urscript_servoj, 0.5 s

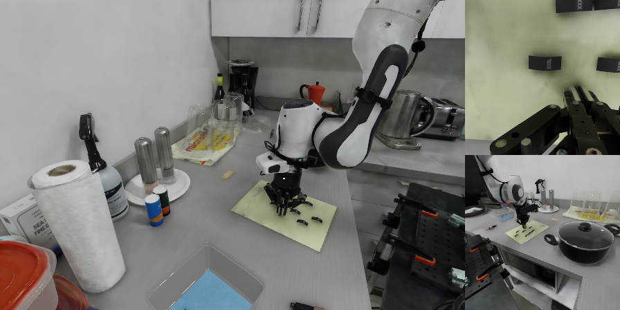R joints -5 33 16 -133 -34 163 -58, 475 137 15, 1 0 -100, -99 -15 -1, 6. Camera 259 645 495, 56 -69 -47, -77 -63 1
servoj([-0.0936, 0.5717, 0.2778, -2.3289, -0.5858, 2.8435, -1.0171])
rq_move(239)

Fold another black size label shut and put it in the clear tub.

servoj([-0.1669, 0.4556, 0.3961, -2.3668, -0.5073, 2.7543, -1.0561])
rq_move(255)
